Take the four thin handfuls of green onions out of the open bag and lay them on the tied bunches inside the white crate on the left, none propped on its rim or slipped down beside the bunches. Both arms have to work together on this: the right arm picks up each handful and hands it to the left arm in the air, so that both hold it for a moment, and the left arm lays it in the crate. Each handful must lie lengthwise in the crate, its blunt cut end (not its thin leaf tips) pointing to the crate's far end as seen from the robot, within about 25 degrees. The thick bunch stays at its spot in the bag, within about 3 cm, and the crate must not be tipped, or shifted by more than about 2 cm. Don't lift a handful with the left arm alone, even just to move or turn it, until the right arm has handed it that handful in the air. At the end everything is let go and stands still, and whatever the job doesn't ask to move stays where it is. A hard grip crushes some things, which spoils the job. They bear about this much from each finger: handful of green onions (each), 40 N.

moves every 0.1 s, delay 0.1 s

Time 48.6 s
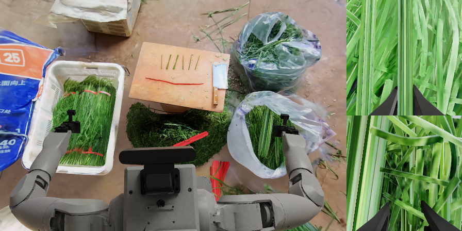C571 R659877359504591541599500489037e626763255 L351874368503587550600500494016e359763252

R499507501 L500503500
R497508502501499501500 L501503500
R499506501 L501502500
R501502500500500500495 L500501500500500500519
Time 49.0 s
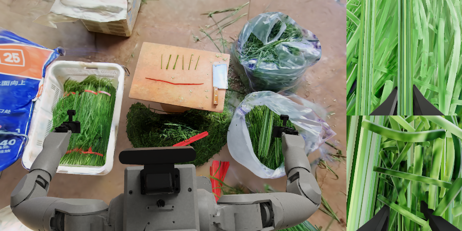C571 R659880359504591542599500490037e624765256 L351874368503587550600500494016e359764253

R500499501500500500495 L500501499500500501519
R501499501500500500492 L500501499500500501512
R501499501500500500492 L499502498
R501499500500500500492
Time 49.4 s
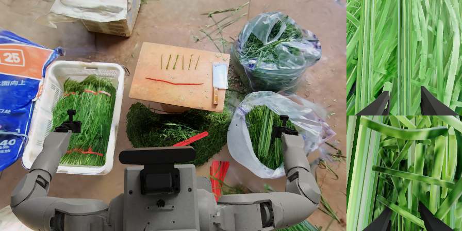C571 R659880359504591542599501490027e624765257 L351874368503586550600500493034e359764253

R501499500500500500492
R501499500500500500492
R500500500500500500492
R500500500500500500494
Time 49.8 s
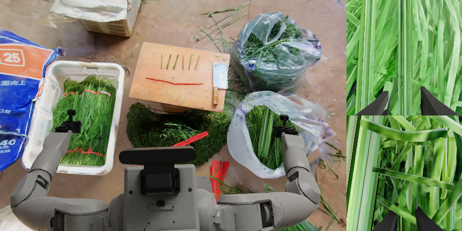C571 R659880360504591542599501490017e624765257 L351874368503586550600501493034e359764253

R500500500500500500495
R500500500500500500495
R500500500500500500506
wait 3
R500488500 L500489500
R500476500 L500478500
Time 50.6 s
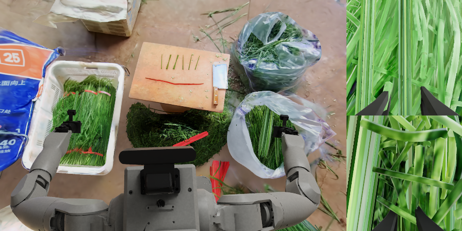C571 R658880360504591542599501490016e624764256 L351874368503587550600501493034e359763252

R500466500 L500468500
R506462497 L494463501
R500462498 L497464499
R493465498 L502466497
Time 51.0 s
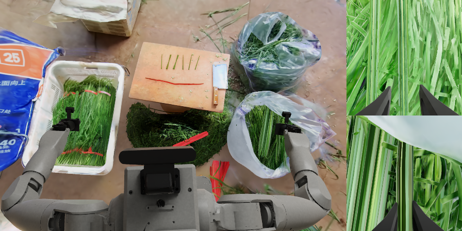C571 R657867361503591542599501490016e630758251 L352863368503586550600500493034e354758249

R487468498 L508468495
R486469497 L510468496
R484470498499500502500 L512469496e490487489
R482470499500499505500e510483488 L511469496e491488489
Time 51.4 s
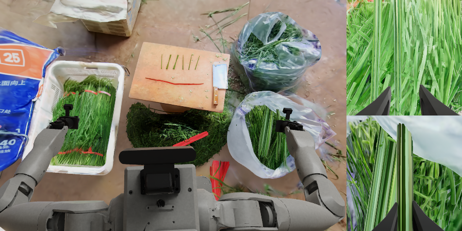C571 R652854361502591542599502490016e637750245 L356850368503586550600500493034e348751245

R481471500500499505500 L515472494
R478474498500499505500 L518475492
R474477497499499505500 L519474493
R473479497499499506500 L520472495499500499500
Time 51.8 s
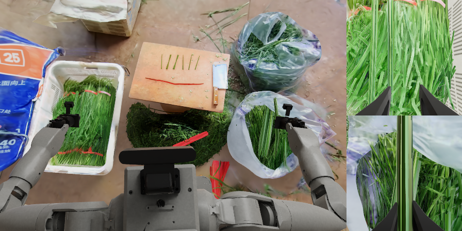C571 R644841362495590543599510490016e640743242 L362839366503586550600500494034e345746242

R473479500500499506500 L521473495499500496500
R472480501500500505500e508483498 L523476495499500495500
R470482501500500505500e507484500 L524479493499500495500
R469482502501499505500 L527481493499501494500
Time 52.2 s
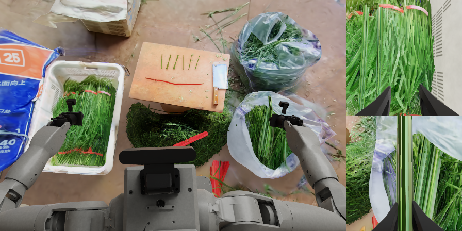C571 R632833362487590543598519490016e642739240 L371828365507586550600495494034e343742240

R469484503501499505500 L528483493499501494500
R466488502500499505500 L527483493499500494500
R465490502500499506500 L530485493499500494500
R464490504501500506500e501497503 L531487493499500495500
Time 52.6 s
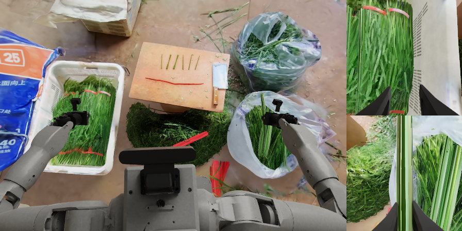C571 R620827362481588543596525492016e643737240 L382821364515586549599486494034e342740239

R463493504501500506500e501499505 L532490493499500494506e500499501
R462493504501499506500 L534491493500501493506e501501501
R466490508502500506500 L533493494500501494500
R464491509502500506500 L533492496500500494500
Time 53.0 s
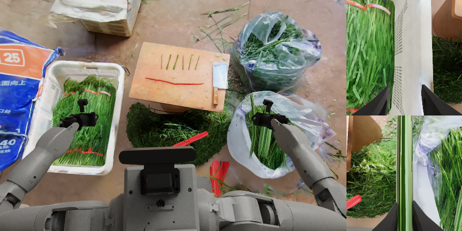C571 R606825362473587542594533492016e643738240 L395818360522585548597479494038e342741239

R460496506501500507500e494513505 L536495495500499493500
R459499504501500507500e494512506 L537496494500500493500
R463497507501500506500 L536498494500500493500
R464495510502500506500 L535499494499500493500
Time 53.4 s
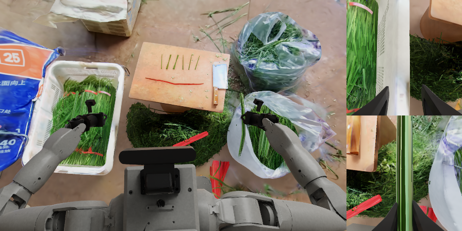C571 R591825362466584542591541493016e640743242 L408816359528583549596471494039e345746239

R461496509502500507500 L536500494499500493505e508514502
R460498506501499507500 L536499494499500493505e509514503
R460500504501499507500e490516506 L534496496500500494500
R461498506501500507500e490515507 L534496497501500494500
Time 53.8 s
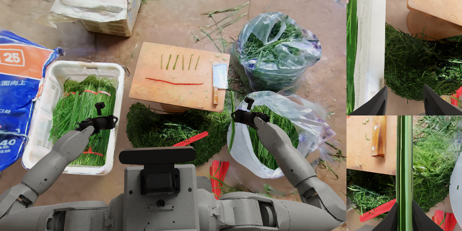C571 R577824364459580543587548494016e636751243 L421818356535581547593463495042e349752239

R463496507501500506500 L536497496500500493500
R464495509502500506500 L537499493499500493500
R460496507502500507500 L536498494500499493505
R460499505501500507500 L536497495500499493505
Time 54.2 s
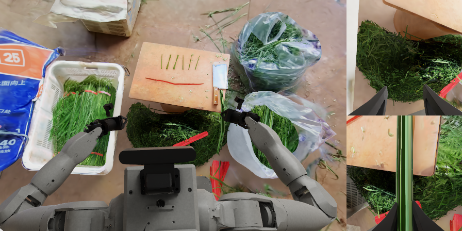C571 R563824366452576544583555495016e631758245 L434817355541578547589455495043e354759239

R460499505501500507500 L535499494499500493500
R461497507501500507500 L536499494499500493500
R461497507501500507500e484517509 L535497496500500493500
R461497507501500507500e484517509 L536497495500500493500
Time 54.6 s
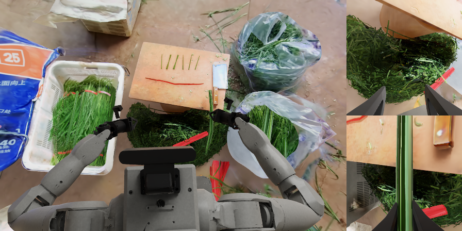C571 R548825366446572544578562495016e624766247 L448818353548574547585448496046e360766239

R462497507501500506500 L535497495500500493500
R462497507501500506500 L535498495500500493500
R462497507501500506500 L535497495500500493500e524522496
R462498506501500505500 L534498495500499494500e525522495
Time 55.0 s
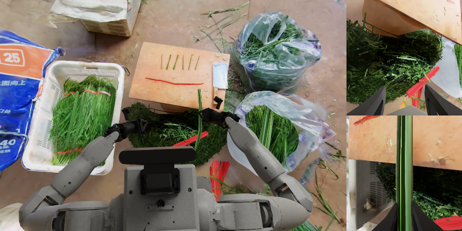C571 R532824367440567544573568497016e617772249 L461818351554570547580440496046e367773239

R463500506 L536499493499499493500
R463500506 L535500492499500493500
R462498507 L534499494499500494500
R464497507 L532498496500500494500
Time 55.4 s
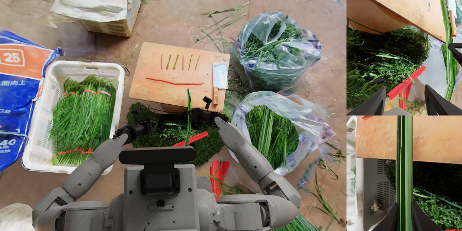C571 R518825368438565544571570497016e609779252 L475817349560565547575434496046e375780238

R477497506 L521498497500500496500
R481497505 L516498499
R483500504 L515499499500499499500
R483500505e483510503 L515498500e515509498
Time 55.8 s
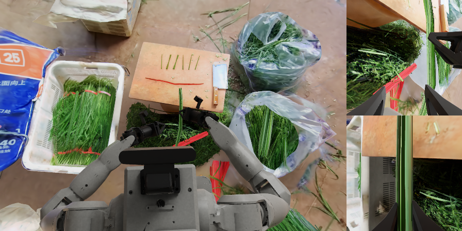C571 R508825369437564544570571497016e602784254 L484818347563563546572431497046e381784238

R483498504e483510502 L516498498
R487498501 L509499499
R492500501 L506500498
R493500502 L505501499
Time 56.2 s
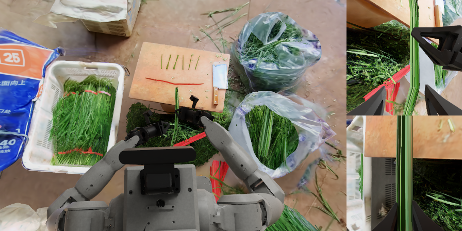C571 R502824369437564544570571497016e597786255 L489817347563561547571429497046e386787238

R493500503 L507500499
R492499503 L508499499
R491499502 L507499499
R491500501 L506499500
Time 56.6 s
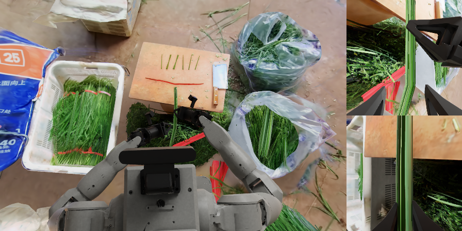C571 R500824370437564544570571497016e595787256 L492818346563562546571430497046e387788238

R494500502 L504499501
R498499502 L502499501
R500499502
L499499501
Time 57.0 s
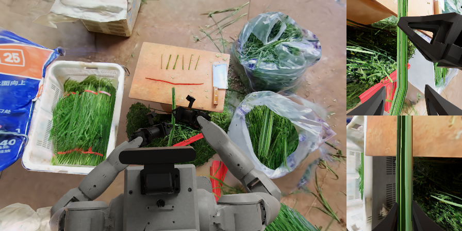C571 R498825370437564544570571497016e594788256 L493818346563562547571430497046e389788238

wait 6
L504505505500500499500
L509511509
L511513511500500499495
L512509508500501499495
L509507507500500500493
